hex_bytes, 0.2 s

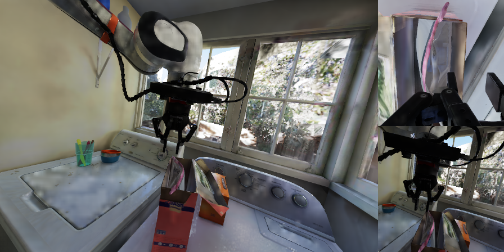R -38 109 329, 0 100 0, -100 0 -6, 36. Camera 418, 1 8 100, 99 -17 0

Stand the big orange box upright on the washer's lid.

6C380A8F980080080098F
